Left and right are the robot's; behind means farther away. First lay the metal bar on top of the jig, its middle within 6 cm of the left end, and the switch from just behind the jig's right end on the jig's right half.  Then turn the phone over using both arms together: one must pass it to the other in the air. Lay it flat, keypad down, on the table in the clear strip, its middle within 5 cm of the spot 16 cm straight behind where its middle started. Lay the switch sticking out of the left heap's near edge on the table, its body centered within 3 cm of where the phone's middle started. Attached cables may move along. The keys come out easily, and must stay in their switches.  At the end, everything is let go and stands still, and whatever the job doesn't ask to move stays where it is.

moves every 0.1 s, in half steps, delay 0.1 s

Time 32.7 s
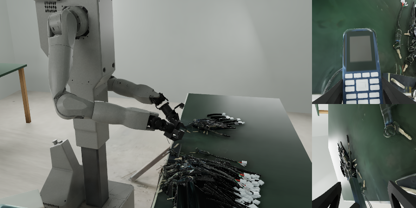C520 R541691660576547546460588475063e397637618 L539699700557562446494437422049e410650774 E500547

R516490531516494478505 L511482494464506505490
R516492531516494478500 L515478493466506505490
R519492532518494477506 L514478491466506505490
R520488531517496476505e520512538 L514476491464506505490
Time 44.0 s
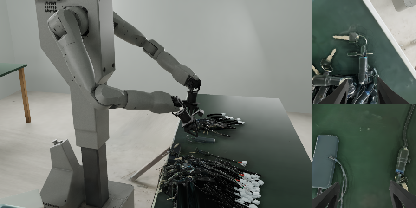C520 R560698669558581490484499401065e433632630 L555700738488599490434500575038e491607816 E500547

R469496481 L498516501
R465498484 L497518503
R469498476 L493516498500502500500
R475500474 L494516500
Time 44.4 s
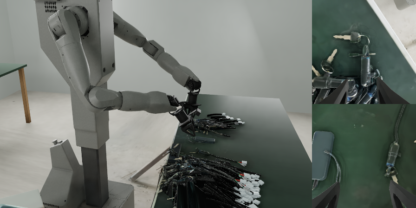C520 R555697667559580491485500401065e428633627 L557701737490599490434501575038e491608815 E500547

R482500476 L492516501
R484498484 L490514503
R483496486e479506498 L490514503
R483498486e477508501 L490514503
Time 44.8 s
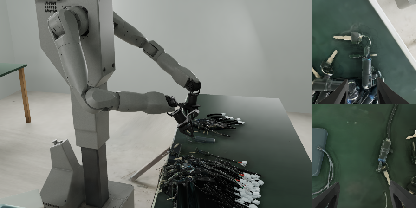C520 R553695664559580490484500401065e425633624 L557703737490599490434501575038e491609814 E500547

R480502490 L490516503
R484504495 L492512501
R490504495 L492508502
R494504494 L492506502
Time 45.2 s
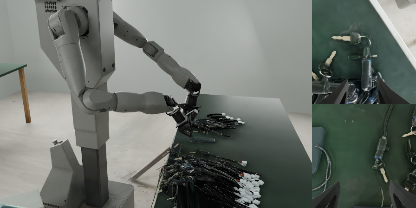C520 R552695663559580490484500401065e422634624 L557704737490599490434501575038e491609814 E500547

R494502495 L492506502
R497502497 L492506502
R494502495 L492506502
R497500497 L492504502
R497500497 L494502500
hold
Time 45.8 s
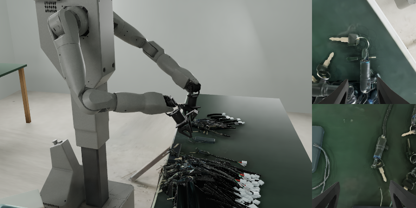C520 R551695662558581490484500401065e422634624 L556705738489599490434500575038e491609814 E500547

hold
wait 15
R494496495 L499510503500500500494
R488494489 L497524503500498500494
R474490477 L495530504
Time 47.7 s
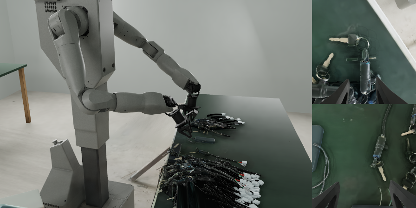C520 R550695662558581490484499401065e420634622 L556707738490599489434501575032e491610813 E500547

R461486464 L494530502
R449482453 L497524499
R445482446 L501518497
R464490465e457498478 L501508497
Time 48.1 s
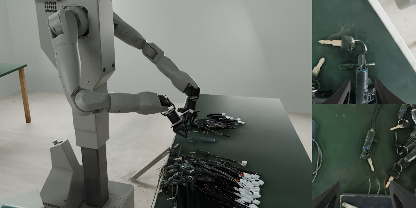C520 R542692654558581490484499401065e413633616 L555713738489599490433500575032e490612812 E500547

R462490466e456498480 L500506500
R454484468 L500506500
R463488482 L500506500
R466494471
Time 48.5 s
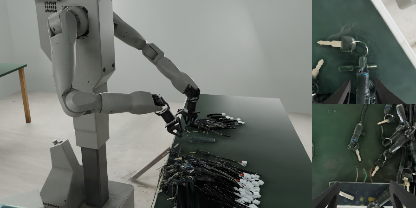C520 R534690648558581490484499401065e405632611 L555714738489599490433500575032e490612811 E500547

R466488467 L500502500
R472484478
R477490480
R489496493 L500498500502500499467
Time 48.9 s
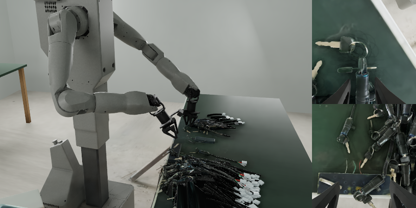C520 R529688642558581489484498401065e399630606 L555715738489599490433500575032e490613810 E500547

R496496501 L502498499502500499467
R501496504 L499498498501500502483
R502496506 L499496498500500500484
R502496506 L500484500500500500484
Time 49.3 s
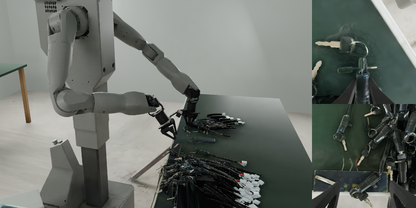C520 R528688642558581489484498401065e398629605 L555715738489599490434500575017e490612810 E500547

R502496506 L496474501
R501496504 L486464496
R503496501 L475458495
L459470484
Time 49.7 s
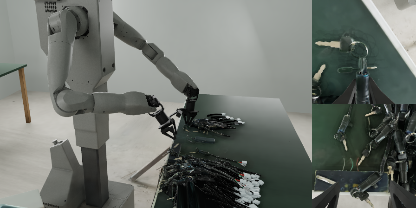C520 R528688642558581489484499401065e398629605 L552710736489599490434500575017e489612812 E500547

L445484471500496500490
L450494474
L460500460499492503490
L468502445497482503490
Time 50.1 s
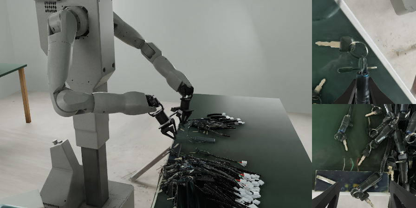C520 R528688642558581489484499401065e398629605 L543709731489599490431500573017e487613815 E500547

L477500453495486504490
L480500443493486504490
L482504437495478504490
L489500451497482503490e486526471
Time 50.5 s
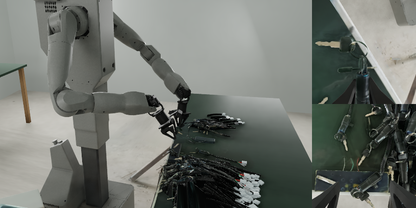C520 R528688642558581490484499401065e398629605 L539711721489598486422500563017e486617810 E500547

L481502441495484504490e483528466
L478508438496478506490
L481508454496482506490
L484510450495490504490
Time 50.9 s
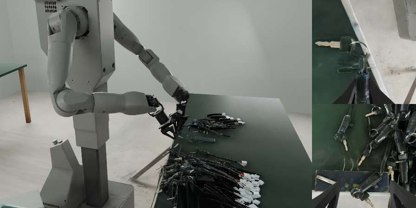C520 R528688642558581490484499401065e398629605 L535713710488598482415500553017e483622804 E500547

L491514452496490501490
L501514464498492501490
L504512473
L504506486
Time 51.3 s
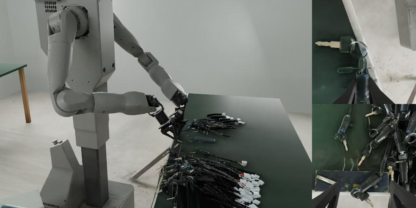C520 R528688642558581490484499401065e398629605 L534716703488597480413500550017e482625798 E500547

L508502498
L505500503500500500522
L504498505502498499522
L504498505502498499518
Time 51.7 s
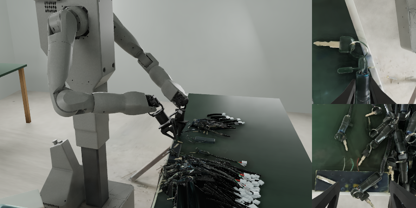C520 R528688642558581490484499401065e398629605 L534717702488597480413500549035e482625797 E500547

L503496501
L503488501
L503476501
L504454507
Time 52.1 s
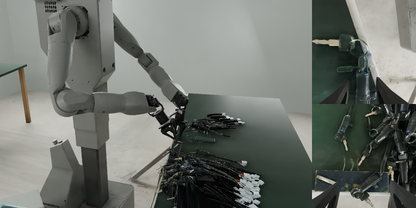C520 R528688642558581490484499401065e398629605 L534716702488597480413500549036e483625798 E500547

L504434511
L511448513
L516454516
L508456518
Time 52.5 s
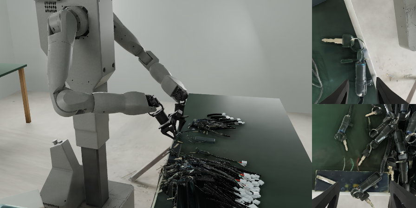C520 R528688642558581490484499401065e398629605 L535707704489597480413500549036e484622802 E500547

L503456516
L509462516
L511466513
L507474508
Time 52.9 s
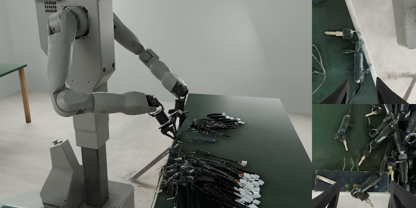C520 R528688642558581490484499401065e398629605 L534701707489597480413500550036e484620806 E500547

L504478507
L504478505
L506476506
L508474506
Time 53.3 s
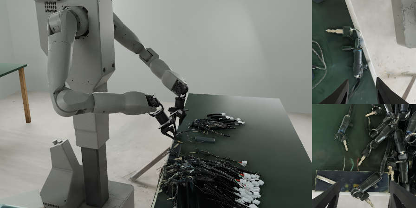C520 R528688642558581490484499401065e398629605 L534699708488597480413500550036e485619808 E500547

L507476508
L506482504
L505488503
L503490501
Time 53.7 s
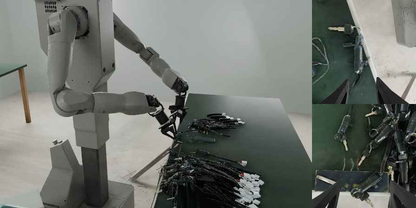C520 R528688642558581490484499401065e398629605 L535697709489597480413500549036e485618809 E500547

L503490501
L504492501
L504494501
L502496499
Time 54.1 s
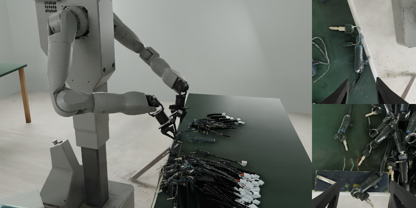C520 R528688642558581490484499401065e398629605 L535696709489597480413500549036e485618809 E500547

hold
hold
hold
hold
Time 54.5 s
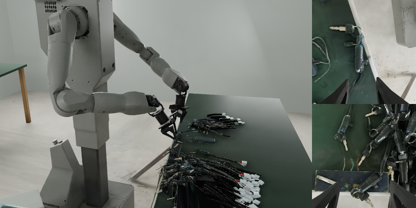C520 R528688642558581490484499401065e398629605 L535696709489597480413500549036e485618809 E500547

hold
hold
hold
hold
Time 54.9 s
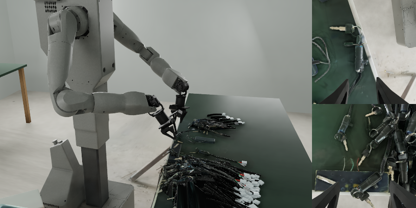C520 R528688642558581490484499401065e398629605 L535696709489597480413500549036e485618809 E500547

hold
hold
hold
hold
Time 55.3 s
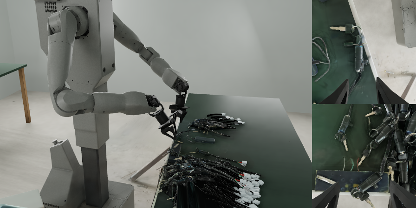C520 R528688642558581490484499401065e398629605 L535696709489597480413500549036e485618809 E500547

hold
hold
hold
hold
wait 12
done
